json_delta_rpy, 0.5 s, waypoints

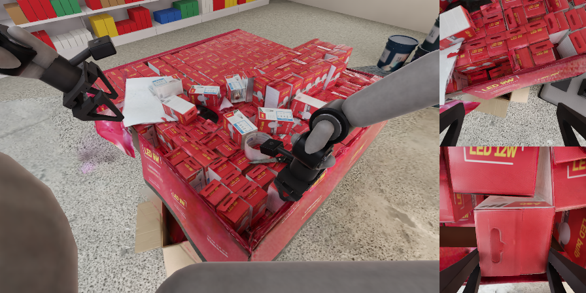R 367 -114 22, 7 6 -100, 68 -73 0, 57. L 471 298 213, 25 -52 -82, -90 -43 -1, 89. Base. Camera 68 61 500, 69 1 -73, 0 -100 -1

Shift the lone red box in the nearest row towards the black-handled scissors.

{"right": {"position": {"x": 7.8, "y": -11.4, "z": -0.1}, "rotation": {"roll": -0.2, "pitch": -0.1, "yaw": 0.0}, "grip": 0.61}, "left": {"position": {"x": 0.1, "y": 0.1, "z": 0.0}}, "base": {"forward": -0.2, "left": -0.3, "turn_left": 0.0}}
